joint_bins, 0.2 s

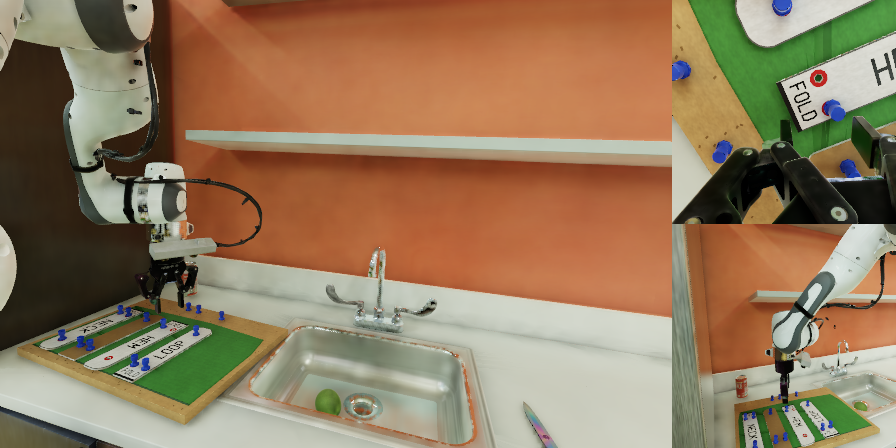R joints 13 26 10 -118 -8 143 -37, 541 233 184, 0 -2 -100, -90 44 -1, 46. Camera -78 -368 532, 95 28 -16, 29 -96 5

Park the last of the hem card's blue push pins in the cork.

129 130 127 127 127 131 129 139
